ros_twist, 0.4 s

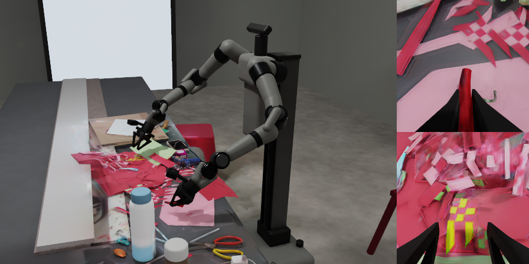R 557 -181 73, 61 22 -76, 25 -97 -8, 51. L 531 366 45, 60 -36 -71, -50 -86 1, 13. Camera 913 1701 841, -32 -88 -34, -94 34 0

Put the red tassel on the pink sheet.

right_twist: {linear: {x: 0.023, y: 0.009, z: -0.034}, angular: {x: 0.01, y: 0.01, z: -0.15}}
right_gripper: {position: 0.052}
left_twist: {linear: {x: 0.007, y: 0.005, z: -0.027}, angular: {x: 0.01, y: 0.01, z: 0.00}}
left_gripper: {position: 0.011}
